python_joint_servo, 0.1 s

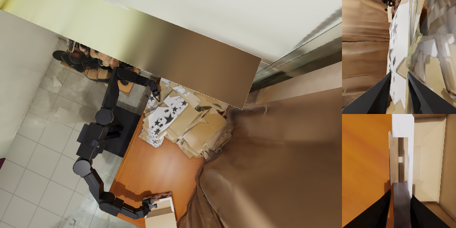R joints -69 40 65 -38 -71 39 69, 600 -381 82, 20 22 -95, 56 -82 -7, 35. L joints 77 -97 -121 83 -3 36 54, 312 510 163, 70 -68 -20, -17 11 -98, 35. Camera 500 344 1629, -3 7 -100, 92 39 0
right.servo_j([-1.196, 0.696, 1.128, -0.663, -1.248, 0.676, 1.197])
right.gripper.move(0.035)
left.servo_j([1.340, -1.686, -2.120, 1.455, -0.051, 0.625, 0.936])
left.gripper.move(0.035)

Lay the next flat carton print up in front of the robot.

right.servo_j([-1.217, 0.736, 1.113, -0.726, -1.282, 0.669, 1.252])
right.gripper.move(0.042)
left.servo_j([1.327, -1.620, -2.145, 1.457, -0.084, 0.645, 0.852])
left.gripper.move(0.037)
